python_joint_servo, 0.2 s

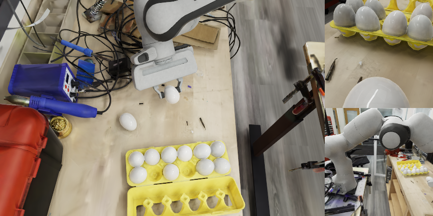R joints -22 60 16 -70 23 99 -92, 662 -12 73, -30 66 -69, 90 44 3, 44. Camera 666 364 711, 2 -45 -89, -100 -6 1
arm.servo_j([-0.387, 1.042, 0.285, -1.230, 0.402, 1.736, -1.603])
arm.gripper.move(0.044)

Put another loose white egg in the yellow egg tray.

arm.servo_j([-0.158, 0.709, 0.223, -1.567, 0.156, 2.066, -1.456])
arm.gripper.move(0.040)
